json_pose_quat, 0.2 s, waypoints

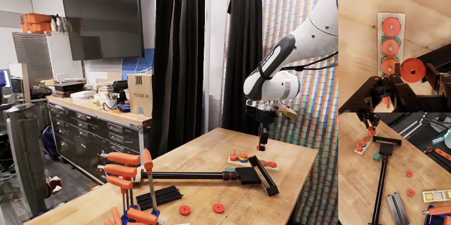R 426 -374 111, 0 0 -100, -40 92 0, 36. Camera 153 463 475, 68 -69 -25, -72 -70 -2
{"arm": {"position": [0.426, -0.374, 0.111], "rotation": [0.000, -0.204, 0.979, 0.001], "gripper": 0.036}}

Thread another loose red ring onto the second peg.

{"arm": {"position": [0.427, -0.409, 0.069], "rotation": [-0.001, -0.293, 0.956, 0.002], "gripper": 0.000}}
